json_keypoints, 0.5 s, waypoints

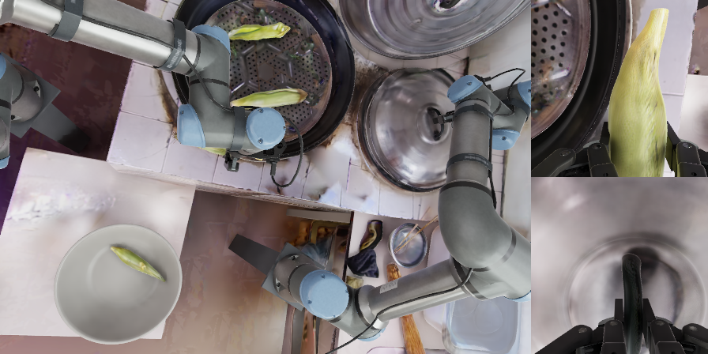R 709 -600 131, 0 0 -100, 78 -63 0, 17. L 190 -55 142, 0 3 -100, -90 -44 -1, 43. Camera -23 27 1030, 22 -23 -95, 52 -79 31
{"right": {"points": [709.1, -600.1, 250.6, 695.1, -588.5, 130.6, 723.5, -611.5, 130.6]}, "left": {"points": [189.9, -57.9, 261.9, 161.5, -68.9, 141.6, 218.3, -40.9, 142.3]}}

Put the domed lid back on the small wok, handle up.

{"right": {"points": [708.2, -600.2, 240.6, 683.6, -580.7, 120.5, 733.3, -620.8, 120.8]}, "left": {"points": [354.0, -57.8, 262.2, 343.9, -61.7, 142.2, 361.6, -48.0, 142.4]}}
